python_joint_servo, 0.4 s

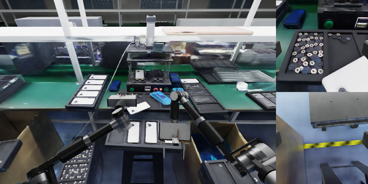R joints 153 -89 -124 -49 56 135 -137, 488 -174 47, -60 3 -80, 9 100 -3, 82. L joints -123 -98 147 -81 35 70 -64, 812 83 175, 93 0 -38, 0 -100 0, 82. Torso joints 492. Base. Head 0 36. Camera 141 -2 672, 82 0 -58, 0 -100 0
right.servo_j([2.671, -1.546, -2.172, -0.854, 0.969, 2.364, -2.393])
right.gripper.move(0.082)
left.servo_j([-2.152, -1.712, 2.565, -1.408, 0.608, 1.220, -1.111])
left.gripper.move(0.082)
torso.move(0.492)
base.move(0.000, 0.000, 0.000)
head.move(0.000, 0.620)

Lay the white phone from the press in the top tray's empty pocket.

base.move(0.018, -0.007, 0.000)
